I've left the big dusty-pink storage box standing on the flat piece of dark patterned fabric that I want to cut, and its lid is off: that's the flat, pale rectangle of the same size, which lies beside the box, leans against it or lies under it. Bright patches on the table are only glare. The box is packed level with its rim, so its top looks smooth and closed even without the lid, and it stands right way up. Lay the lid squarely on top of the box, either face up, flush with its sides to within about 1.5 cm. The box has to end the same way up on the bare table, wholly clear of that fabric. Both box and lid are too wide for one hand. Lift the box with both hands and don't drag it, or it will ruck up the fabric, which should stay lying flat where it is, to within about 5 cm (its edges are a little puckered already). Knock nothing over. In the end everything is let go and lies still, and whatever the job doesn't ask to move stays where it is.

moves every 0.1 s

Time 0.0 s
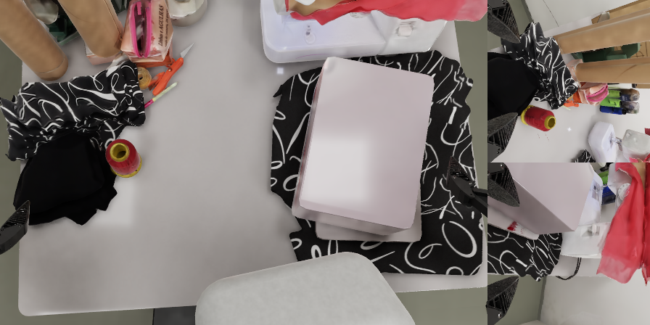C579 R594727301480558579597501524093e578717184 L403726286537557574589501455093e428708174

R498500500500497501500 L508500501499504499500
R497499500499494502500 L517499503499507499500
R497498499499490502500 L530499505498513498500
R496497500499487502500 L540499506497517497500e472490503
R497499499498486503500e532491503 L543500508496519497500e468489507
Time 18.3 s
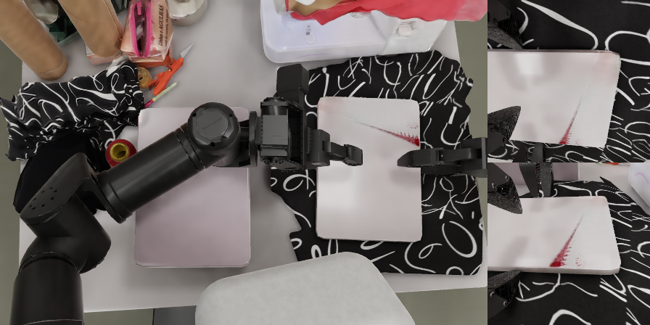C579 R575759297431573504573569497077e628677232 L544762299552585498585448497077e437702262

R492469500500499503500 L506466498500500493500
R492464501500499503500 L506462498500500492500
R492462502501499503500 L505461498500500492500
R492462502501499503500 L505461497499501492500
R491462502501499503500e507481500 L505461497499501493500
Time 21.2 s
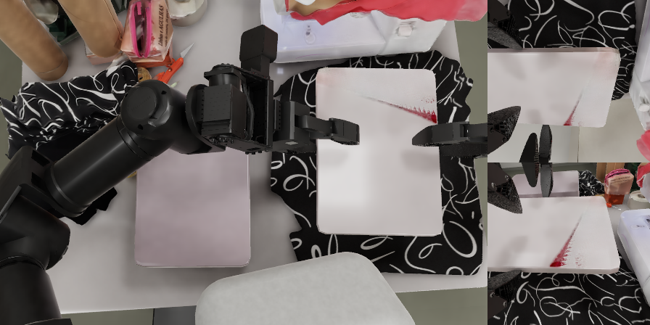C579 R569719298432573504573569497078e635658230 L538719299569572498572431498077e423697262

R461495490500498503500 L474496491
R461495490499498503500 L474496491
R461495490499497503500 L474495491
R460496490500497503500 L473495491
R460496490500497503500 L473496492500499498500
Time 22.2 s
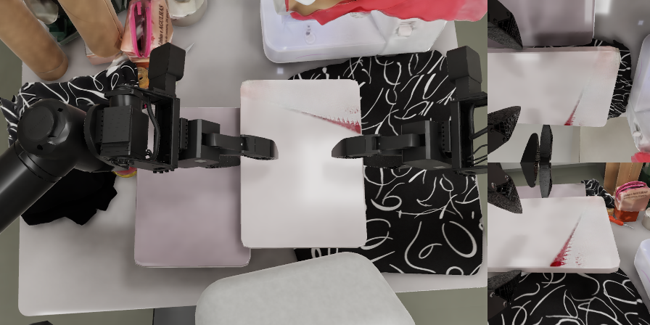C579 R536719293431573503573569498078e633662233 L505719293569572500572431498077e396688246

R461495489499497503500 L474496492499500498500
R461495489500497503500 L474496492
R461495489500498503500 L474496491
R461495488499498503500 L474496491499499498500
R461496488499497503500 L474496491
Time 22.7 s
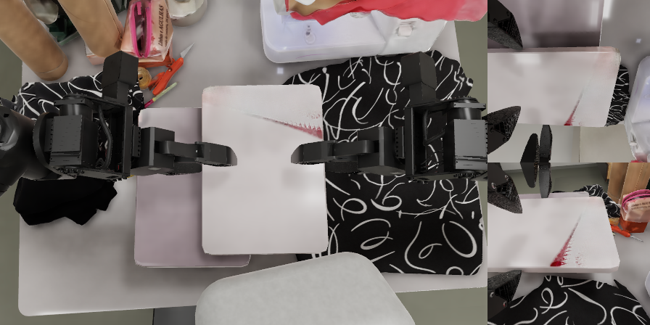C579 R522719291431572503572569498078e630666238 L491719291570572500572430500077e387679238

R461495488499497503500 L474496491
R462495488500497502500 L474496492
R462495488500497503500 L474496492
R462495488499497503500 L474496493
R462495488499498503500e481520515 L474496493500499499500
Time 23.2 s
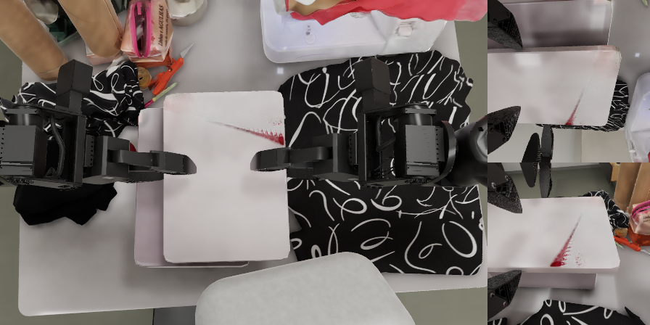C579 R505719288431572502572569499078e623673246 L474719287570572501572430500077e379664230

R463496489500498503500e480521513 L475497493e489456488
R463496489500497503500 L476499491
R470499491500497503500 L483502492
R476501491500498503500 L489504493
R485506494 L497507495
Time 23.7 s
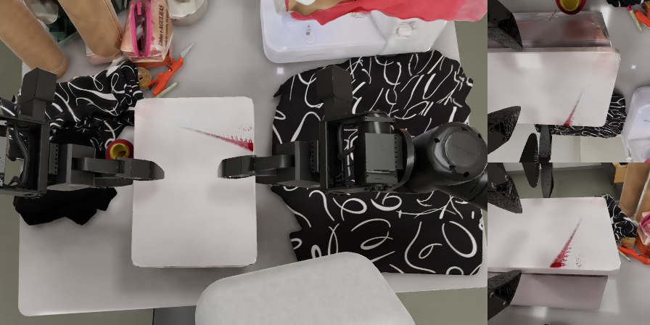C579 R494722286431572501572569501078e616680250 L462721286569572502573431499077e376647227

R490508494 L502509495
R495508496 L503509496499500497500
R498507496 L502507497499500497500
R502504497 L498504498
R507502498 L494502498
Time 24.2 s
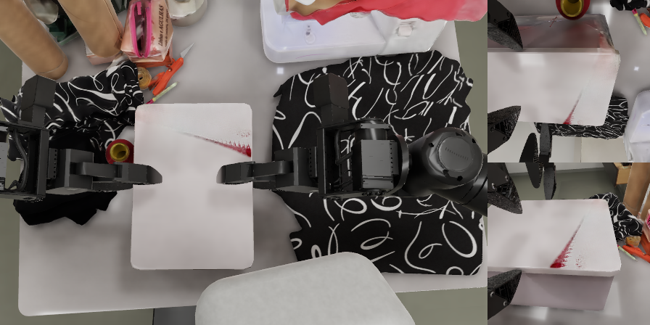C579 R494726285429571500571571501077e616681249 L461725285571570501570429500076e376648227

R505501500 L494501499
R502500501 L496502499
hold
hold
R508496500 L492498499
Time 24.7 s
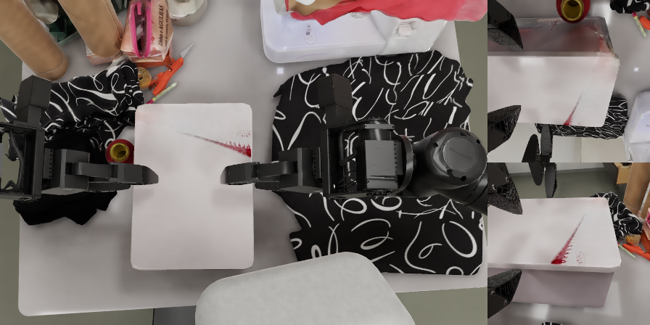C579 R495726285429571500571571501076e617681248 L460725285571570501570429500075e376647226

R516494500 L483496499
R521483502500500500509 L478485501500500501510
R521473502500500500509 L479475501500500501510
R516473504501501500515 L485474503500500501515
R511478503501501500511 L490479503500500501511
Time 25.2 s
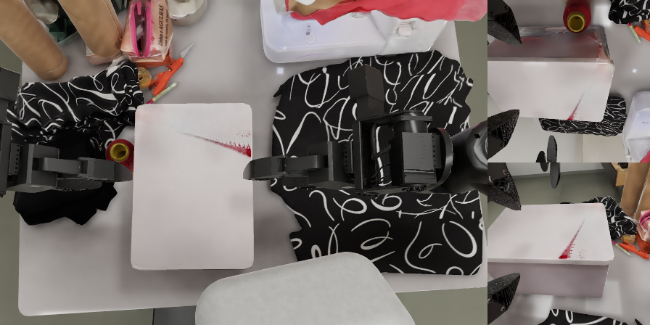C579 R504717284429571499571571500085e623674245 L452717284571570500570429501085e376635225

R505488501501500500507 L495488503501500501507
R502495502 L498495502e501492499
hold
hold
hold
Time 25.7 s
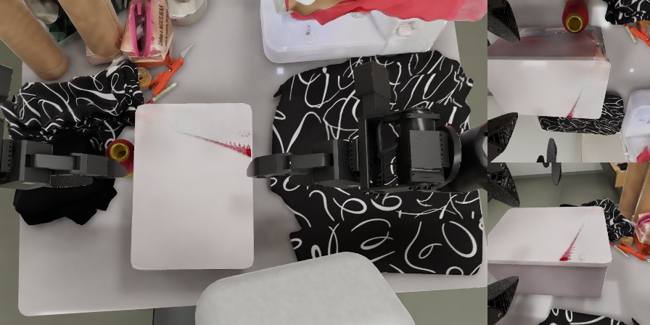C579 R505714285429570500570571500092e624673244 L450714285570571500571430500092e377632225

hold
hold
hold
hold
hold
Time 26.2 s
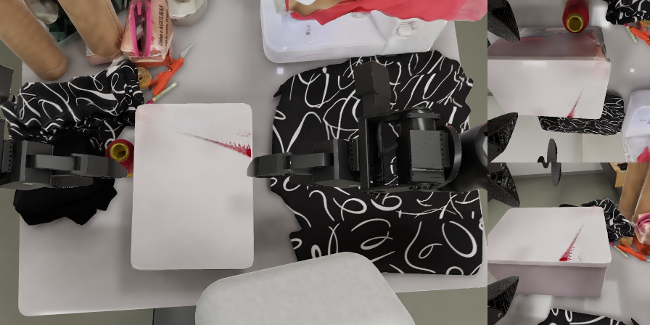C579 R505714285429571500571571501092e624672244 L450714285570571500571430500092e377632225

hold
hold
hold
hold
hold
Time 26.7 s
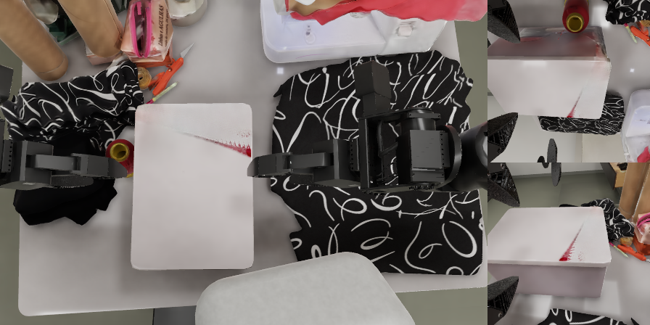C579 R505714285429571500571571501092e624672244 L450714285570571500571430500092e377632225

done
